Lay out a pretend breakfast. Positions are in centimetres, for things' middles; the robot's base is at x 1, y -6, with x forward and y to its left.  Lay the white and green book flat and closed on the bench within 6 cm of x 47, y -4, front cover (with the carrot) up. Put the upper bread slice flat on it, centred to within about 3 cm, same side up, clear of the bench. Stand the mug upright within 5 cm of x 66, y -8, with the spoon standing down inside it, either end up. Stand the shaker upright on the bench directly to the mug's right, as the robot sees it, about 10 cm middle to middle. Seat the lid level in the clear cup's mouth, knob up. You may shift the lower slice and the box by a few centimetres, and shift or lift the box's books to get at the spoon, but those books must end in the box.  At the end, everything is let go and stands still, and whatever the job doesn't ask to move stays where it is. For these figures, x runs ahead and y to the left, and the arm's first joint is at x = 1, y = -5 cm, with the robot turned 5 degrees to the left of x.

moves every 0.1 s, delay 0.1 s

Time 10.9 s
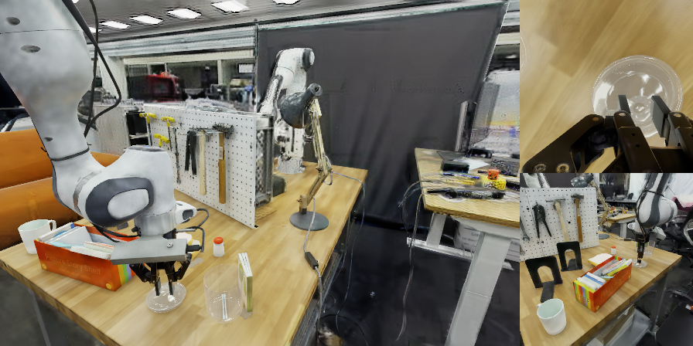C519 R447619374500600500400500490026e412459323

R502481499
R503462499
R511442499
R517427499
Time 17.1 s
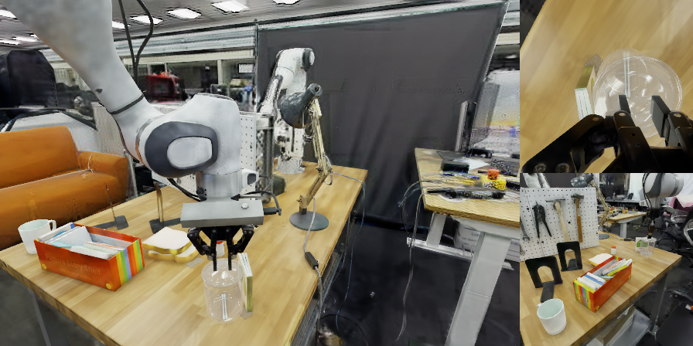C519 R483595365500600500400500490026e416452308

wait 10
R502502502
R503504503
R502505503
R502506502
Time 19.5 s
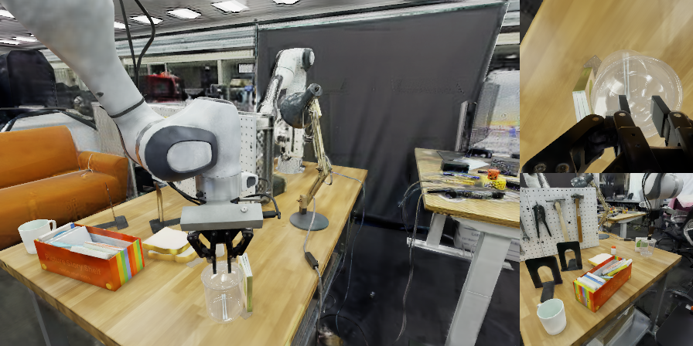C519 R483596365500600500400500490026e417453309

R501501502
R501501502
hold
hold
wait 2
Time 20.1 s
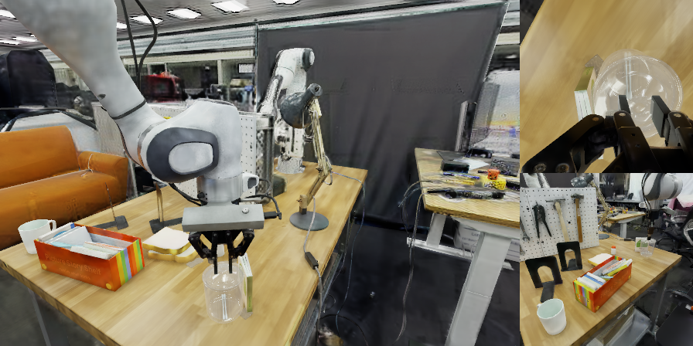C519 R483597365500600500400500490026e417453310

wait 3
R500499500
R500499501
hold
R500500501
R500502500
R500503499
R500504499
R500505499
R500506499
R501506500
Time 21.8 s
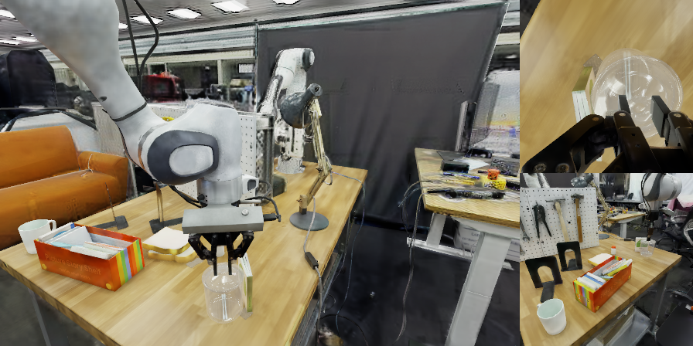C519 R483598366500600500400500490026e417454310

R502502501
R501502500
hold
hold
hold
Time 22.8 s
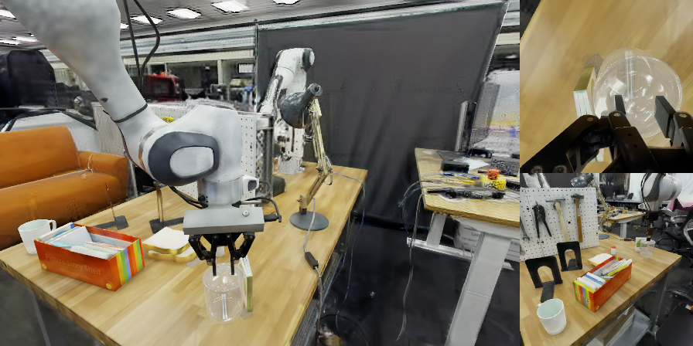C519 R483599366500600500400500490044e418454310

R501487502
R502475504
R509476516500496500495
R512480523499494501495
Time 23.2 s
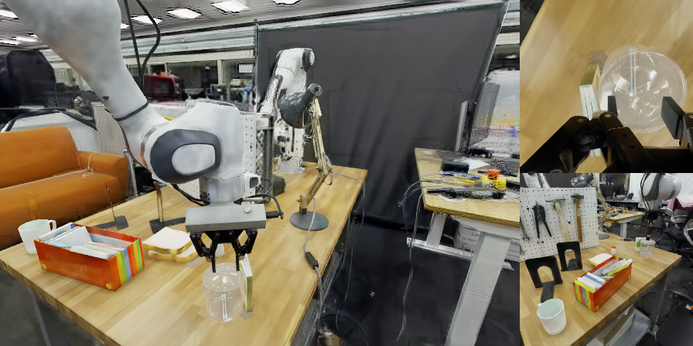C519 R485596368501600501400501490044e418454311

R513487525498492501500
R510494517498493501500
R510501514497494501500
R510503512497494501500
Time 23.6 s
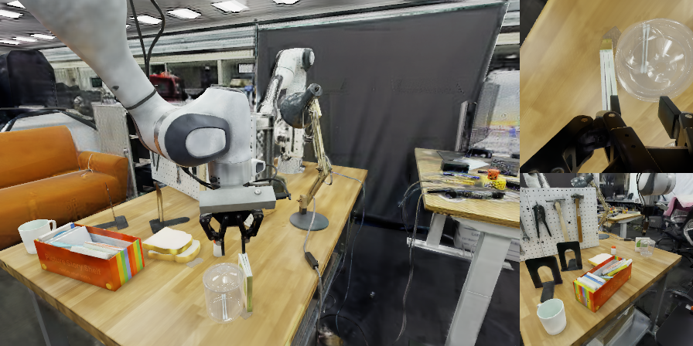C519 R488592375501600503401501485041e418455312

R510503512497494501500
R509502511497494501500
R508501508497495501500
R507500506497496501500
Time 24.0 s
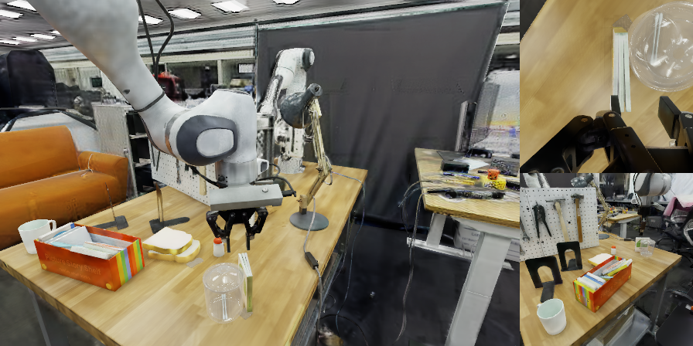C519 R491593380501600503402501481041e420457314

R507500504497496501500
R506500504497496501500
R506500504497496501500
R504500502497496500500
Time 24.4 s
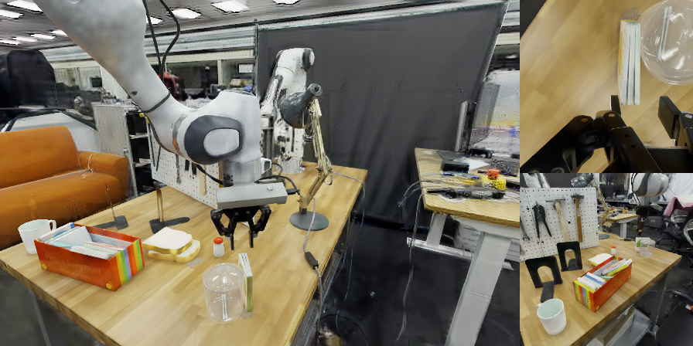C519 R493593382500600503402501479041e422459315

R503499500497497500500
R502499497497498500500
R501498496497498500500
R500498495496498500500
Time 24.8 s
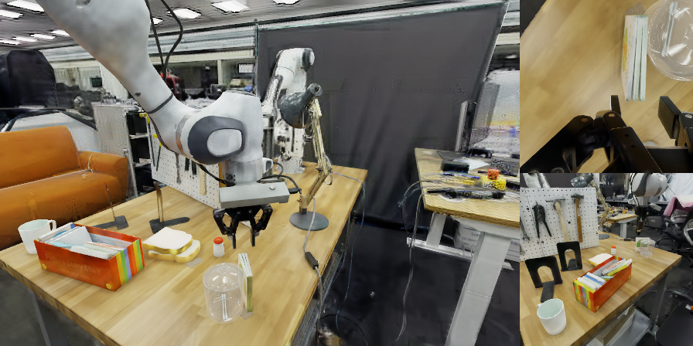C519 R493593384500600503402501478041e422460316

R500498495496498501500
R501498496497498500500
R501499497
R501500498
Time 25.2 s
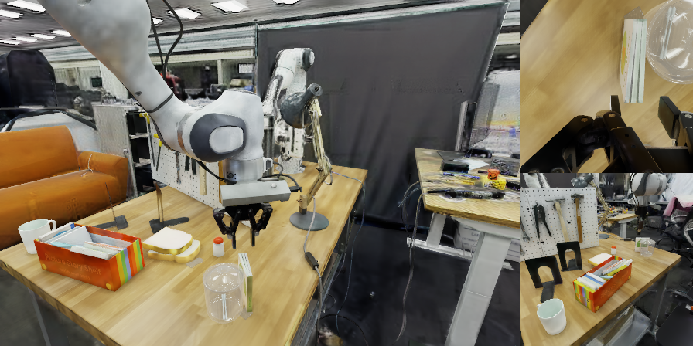C519 R493593383500600500403500476041e422460316

hold
hold
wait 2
R500510500500499500492
R500518499500498500492
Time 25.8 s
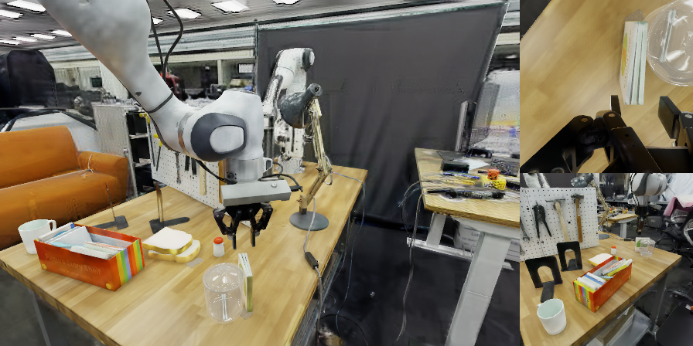C519 R493593382500600500403500475039e423461316

R500521500500497500494
R501522501501497500500
R503520504502497499500
R503517505502497499500
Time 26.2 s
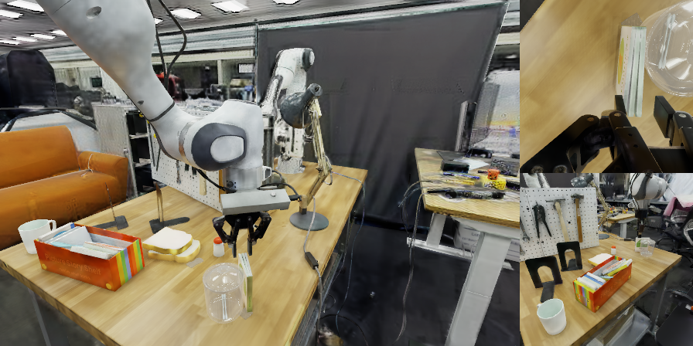C519 R492599381499600498403498475033e424463318

R503514505502497499500
R503511505502497499500
R503510505503497499500
R503510505503498499500
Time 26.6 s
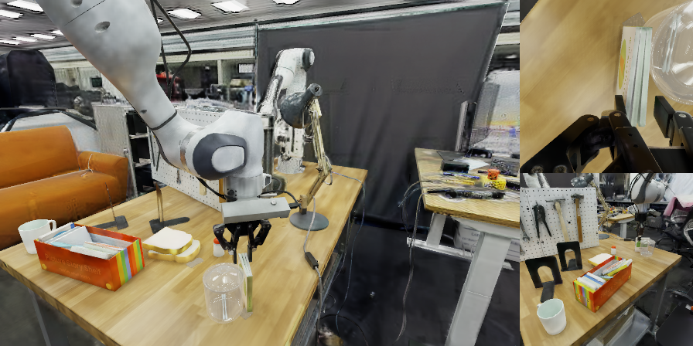C519 R493603381499600498404498474033e426465319

R503510504503498499500
R503507504502498499500
R502505505502498499500
R502502505502498499500
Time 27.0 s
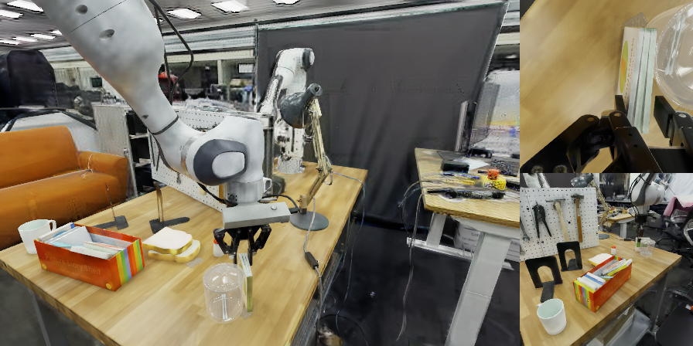C519 R493605381498600498404498474033e426466320

R502501505503498498500
R502500505503498498500
R502501504502498499500
R500501502
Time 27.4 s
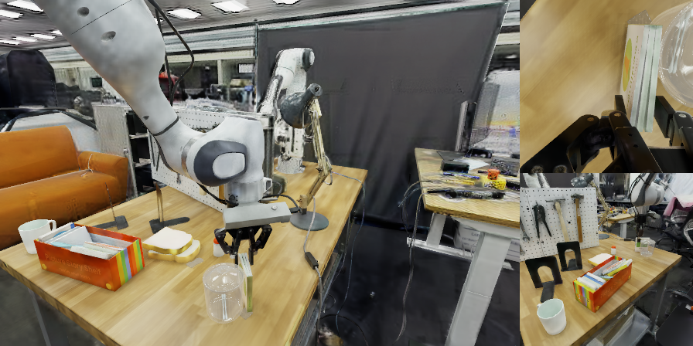C519 R493605382500600499404499473033e427466320

hold
hold
hold
hold
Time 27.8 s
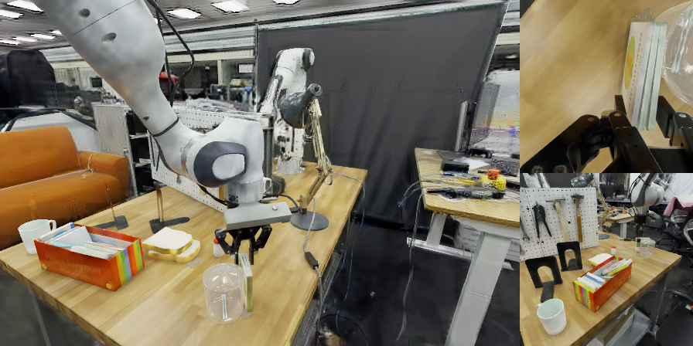C519 R494606382500600499404500472033e427466320

hold
R499500500501500500467
R499500500501500500467
R498500500500500500470
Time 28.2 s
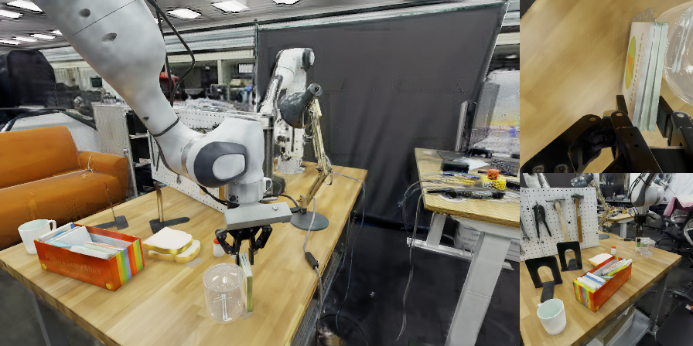C519 R494606382500600500404500472021e427466320

R498500499500500500479
R498500499500500500479
R498500499500500500479
R498500499
R498500499
R498500499
R498500499
R504489503498502499490
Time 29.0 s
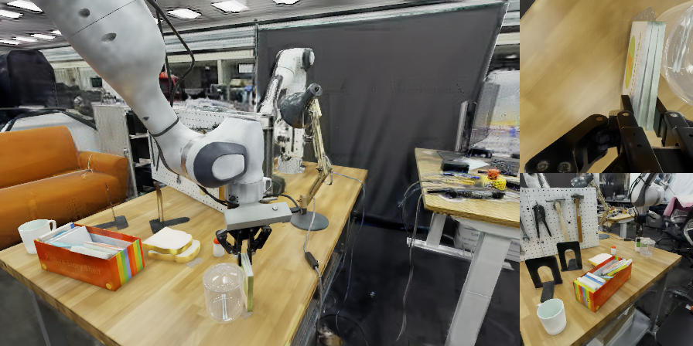C519 R494606382500600500404500471021e427466320

R511479507496504497490
R512466512492510492490
R513455516487515488490
R511449518484517485490
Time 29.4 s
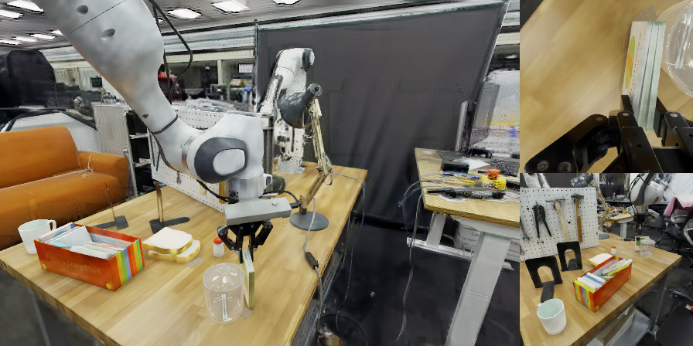C519 R495601384504600496403503477021e424465322

R510447518483519483490
R509451515482520483490
R510455510482522483490
R508461506482523483490
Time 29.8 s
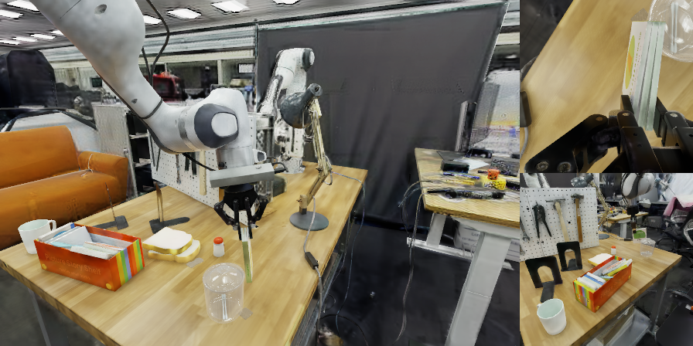C519 R494588390514597480401513492021e415464327

R507466504482524483490
R504473503482524484490
R501478502482525485490
R499481501482525485490
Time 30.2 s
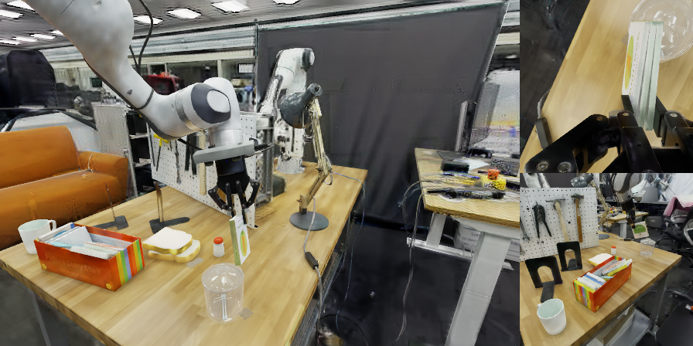C519 R490581390517591462403522511021e411467332

R498483500482525485490
R495484499482525485490
R493486498483526486490
R489488498483526486490
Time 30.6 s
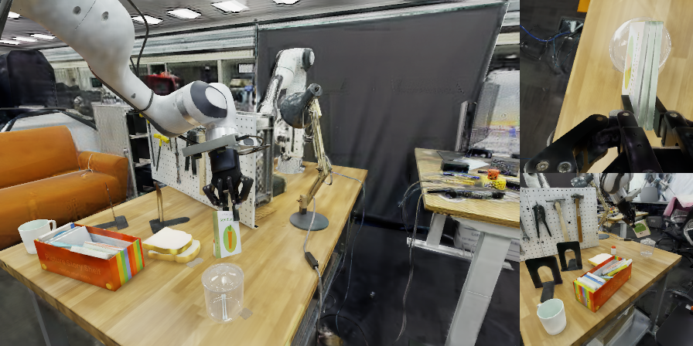C519 R484578387512581443411534530021e409475338

R486490498484527487490
R483493498485527487490
R482495498486527487490
R481498497486527485490
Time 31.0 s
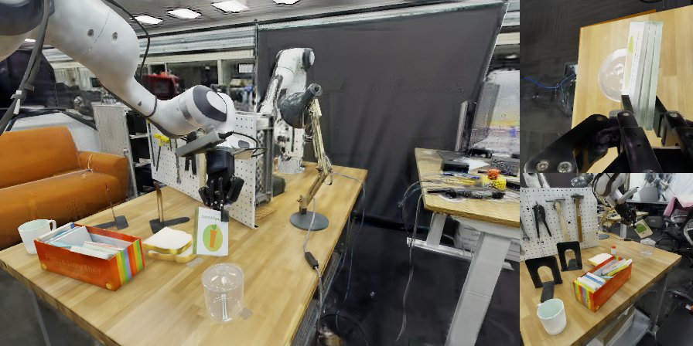C519 R478579385503573432421544544021e410482343

R481500496486526485490
R480503496485525483490
R480506495485525482490
R480511495486524480490
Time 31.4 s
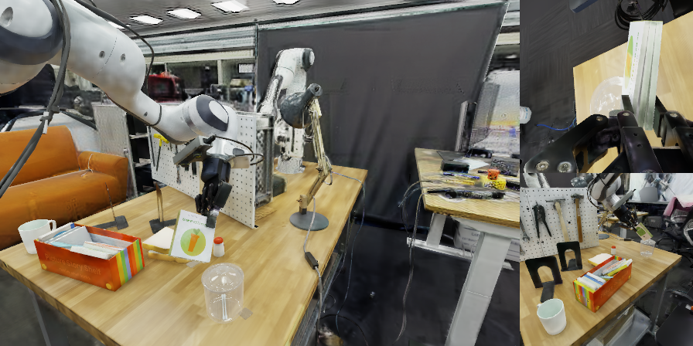C519 R470582382492565424439557555021e411490346

R480515494486523479490
R481520493486521477490
R481523492486520476490
R482527491486518474490
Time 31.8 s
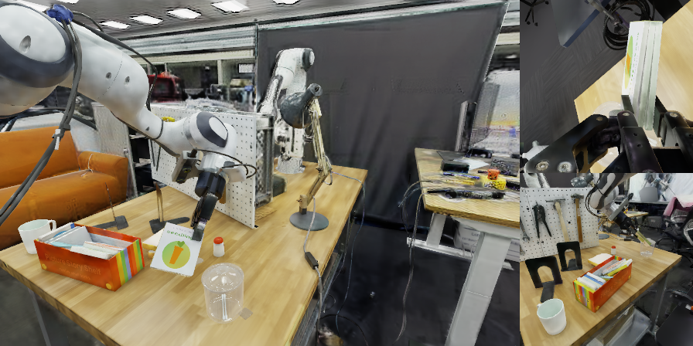C519 R463590379485558420461571559021e410498349

R482529490486517473490
R489518494489512479490
R489519493489512479490
R491519494490512479490
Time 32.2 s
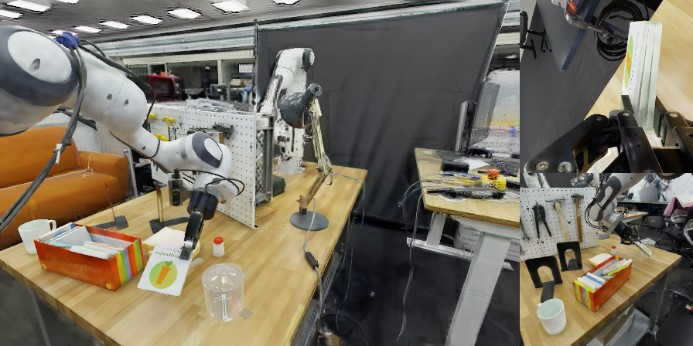C519 R458600376484552416482582555021e408505351

R493515495491511481490
R495516497492508484490
R497514499493506486490
R499513502495505488490
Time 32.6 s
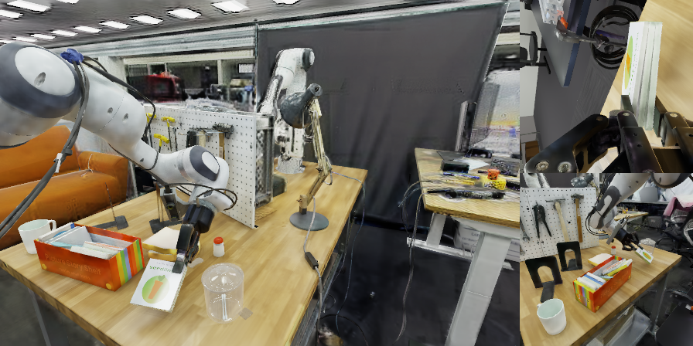C519 R454607373482549415497586550021e407509352

R500511503496504489490
R502508504496503490490
R503505505496502490490
R504504506497502492490
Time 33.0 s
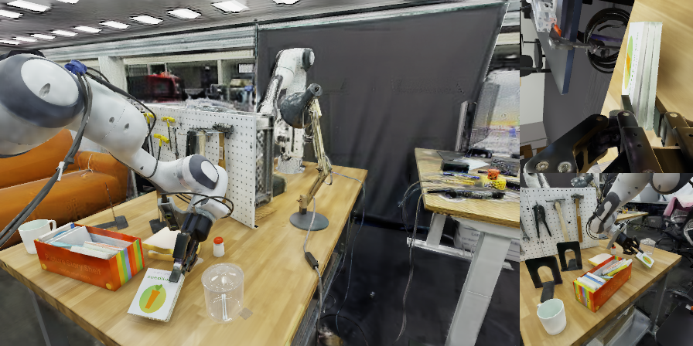C519 R453612372481548414503588548021e407512353

R504504506497501493490
R504505506498501493490
R504504506498501494490
R504503506498501494490
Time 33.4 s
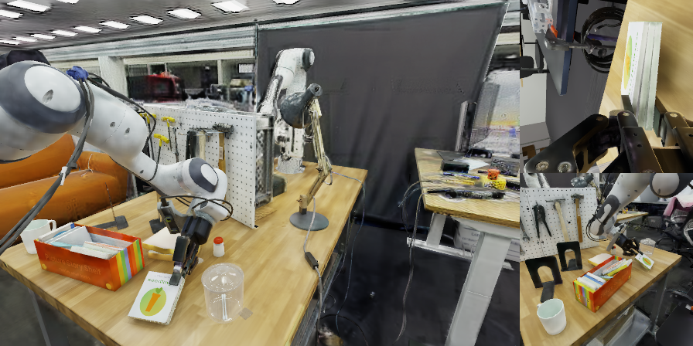C519 R453613372482548414504588548021e407514353

R504503505498501494490
R504502505498501494490
R504502505498501495490
R504502505498501495490
R504502505498501495490
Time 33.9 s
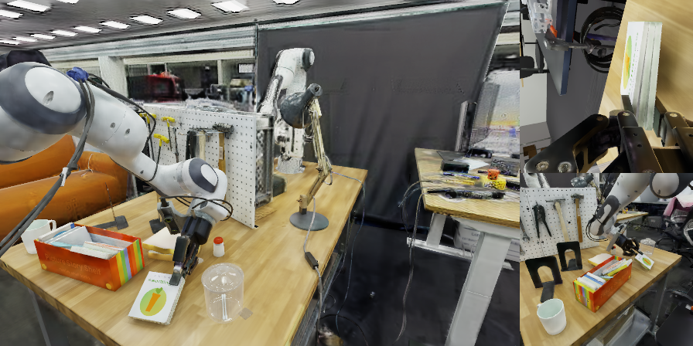C519 R453613372482547414505588547021e407515353

R504502505499500495490
R504502505499500496490
R504501504
R504501504
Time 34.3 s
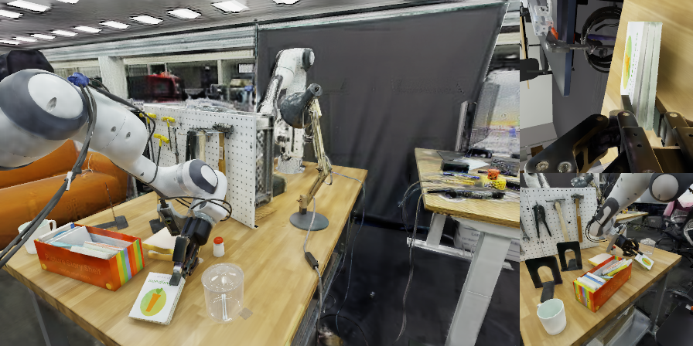C519 R453614372482546413508589545021e407517353

R504500504
R504500504
R504500504
R504500504
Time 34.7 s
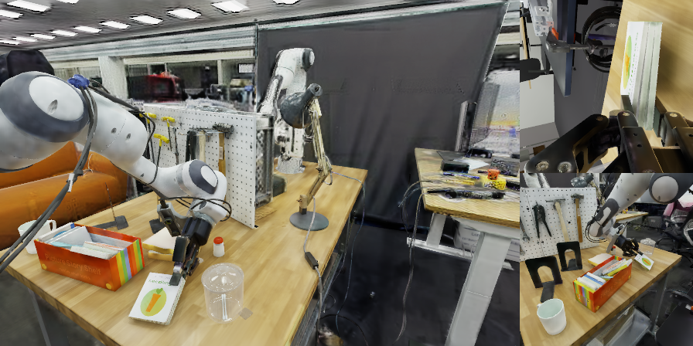C519 R453614372483546413509589545021e408518353

R503500504
R503500504
R503500503
R502500503
R501500502
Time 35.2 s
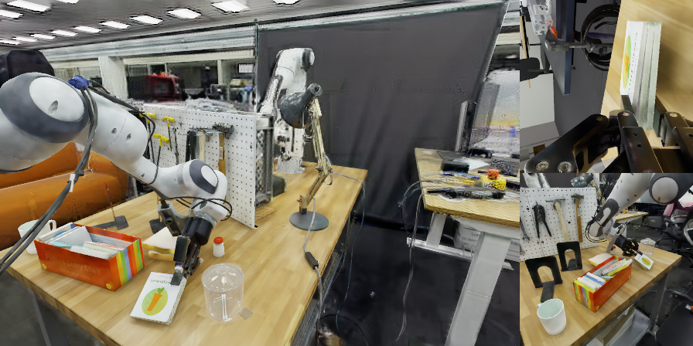C519 R454614373483546413509589545021e408518353

hold
hold
hold
R499500501501500500515
R499501500501500500515
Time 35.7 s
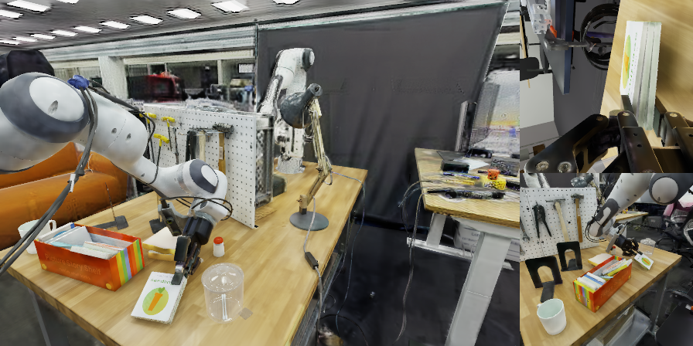C519 R454614373483546413509589545021e408518353

R498501499501500500531
R495498496499500501523
R493496493498501502529
R493496492498501502519
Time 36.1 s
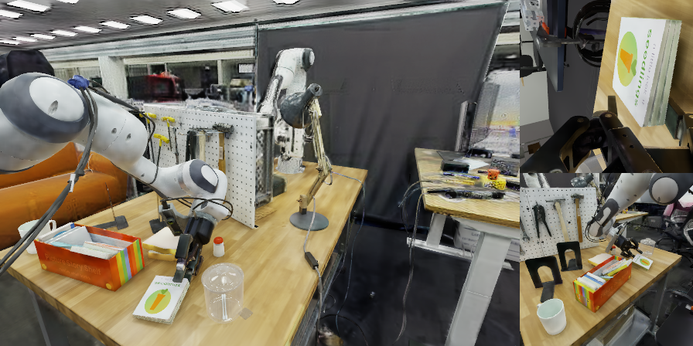C519 R455616374485549414510587548053e408518353

R492496491498501502522
R492496491498501502513
R493495498497501502510
R494494506497501502500
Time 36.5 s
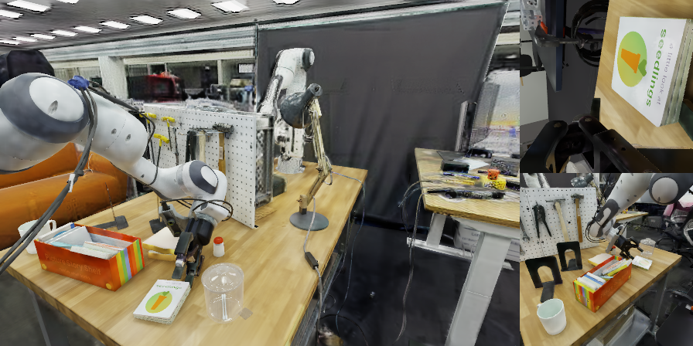C519 R455616374485549414510587548076e408519353

R496490514498500502500
R497486519498499502500
R498473513500492502500
R498461507502486501500
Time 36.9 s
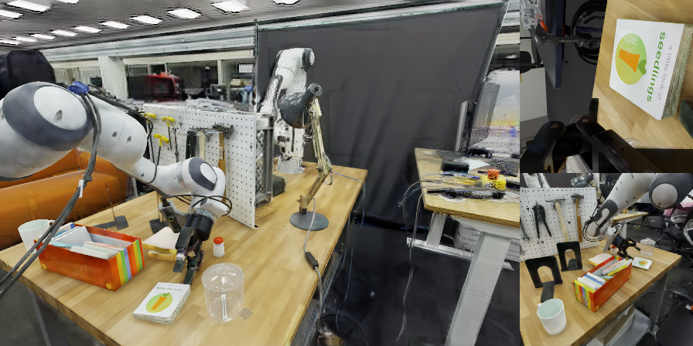C519 R455615380488550414509586550076e406519353

R496458500502479502500e458430505
R491455493501474502500
R484460490499473503500
R481467488497472504500
